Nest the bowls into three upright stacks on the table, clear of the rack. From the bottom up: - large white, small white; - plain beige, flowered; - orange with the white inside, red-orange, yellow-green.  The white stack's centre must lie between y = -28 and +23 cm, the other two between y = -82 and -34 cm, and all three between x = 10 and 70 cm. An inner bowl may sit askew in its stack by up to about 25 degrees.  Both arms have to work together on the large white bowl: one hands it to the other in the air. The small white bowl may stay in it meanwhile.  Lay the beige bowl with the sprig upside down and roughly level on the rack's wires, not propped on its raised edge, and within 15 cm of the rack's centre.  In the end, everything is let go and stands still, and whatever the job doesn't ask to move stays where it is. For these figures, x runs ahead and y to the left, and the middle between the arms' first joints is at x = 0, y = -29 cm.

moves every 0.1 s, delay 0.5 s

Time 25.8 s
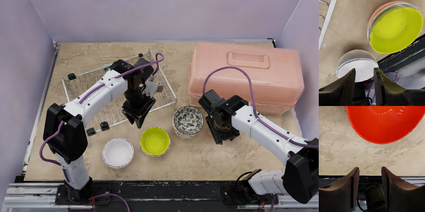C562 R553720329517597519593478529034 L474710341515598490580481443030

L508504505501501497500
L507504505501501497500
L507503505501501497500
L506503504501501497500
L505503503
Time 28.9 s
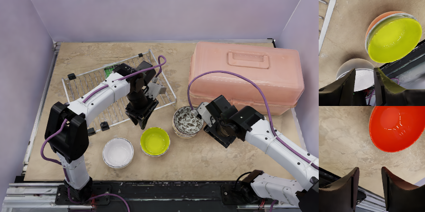C562 R552715329497595532563477574034 L477714342519598491579479442030

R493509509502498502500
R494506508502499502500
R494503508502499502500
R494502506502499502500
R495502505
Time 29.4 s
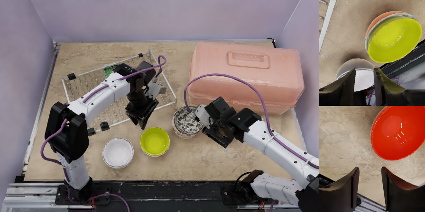C562 R551718331495594533558476578034 L477714342519598491579479442030

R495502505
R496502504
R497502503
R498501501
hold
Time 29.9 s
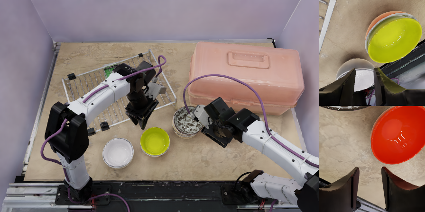C562 R550720332495594533558476578034 L477714342519598491579479442030

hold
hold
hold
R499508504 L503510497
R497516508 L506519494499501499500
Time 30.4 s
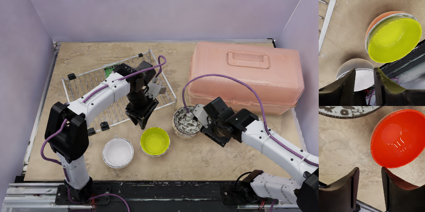C562 R549720333493594534557475578034 L477714342519598491579479442030

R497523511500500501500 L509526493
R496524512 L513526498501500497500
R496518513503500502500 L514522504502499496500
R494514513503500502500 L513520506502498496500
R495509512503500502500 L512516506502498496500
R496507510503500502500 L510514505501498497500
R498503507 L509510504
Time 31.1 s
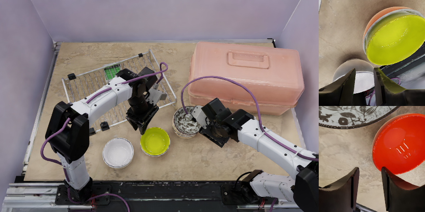C562 R549726334495595532557476579034 L477719338516598487578479441030

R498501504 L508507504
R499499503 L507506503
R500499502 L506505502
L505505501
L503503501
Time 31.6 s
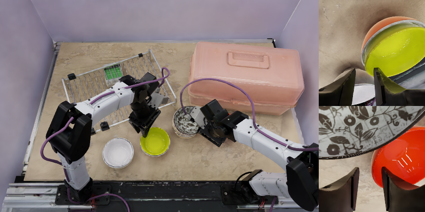C562 R548731337493594534557476578034 L478724338518598489577479440030

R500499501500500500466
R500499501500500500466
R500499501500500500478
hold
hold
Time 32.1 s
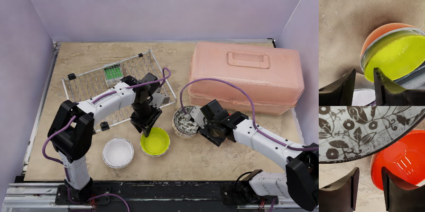C562 R548732337493594535557475578034 L480726339519598489578478441030

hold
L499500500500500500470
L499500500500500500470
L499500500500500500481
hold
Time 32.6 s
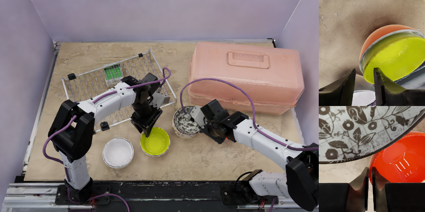C562 R548732338492593535557476578005 L480726339520597489578478441030

hold
hold
R500486499
R499472499
R498458494501498500497
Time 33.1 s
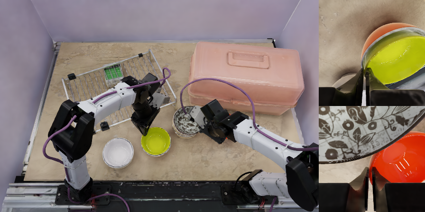C562 R548732338492593535557476578005 L481726339520597489578478441004

R496449491503496501497
R498451485503496501497
R497454479501494500497
R496456475500493498497
R494456474501492498497
R489452472502491498497 L500485500
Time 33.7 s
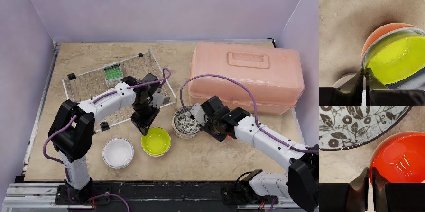C562 R548725338492594534557476579005 L481726339520597489578478441004

R486449470503491498497 L500471500
R481450470502490498497 L498453501
R478454472502490498497 L496438503
R478466476501492496497 L483443505502501500496
R477475480501493496497 L468452504
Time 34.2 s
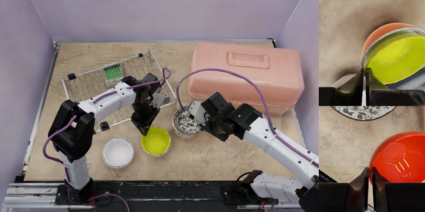C562 R544708331487593534549476584005 L480726339520597489578478441004

R477481483501493496497 L456461504
R473484487501493497497 L451467508501502502496
R467485489502491498497 L453470510503503501496
R462488490502490499497 L453473511504505501496
R473491493502493500497 L465478508504505501496
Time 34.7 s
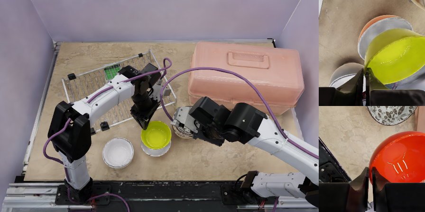C562 R533691321480592533532474591005 L480714341520597489578478441004

R471496495502492501497 L464481509505505501496
R468500497501491501497 L462484511506505501496
R457502496501488501497 L456486513506504502496
R463502497501490502497 L463487511506503502496
R462506499500489504497 L470490508505504502496
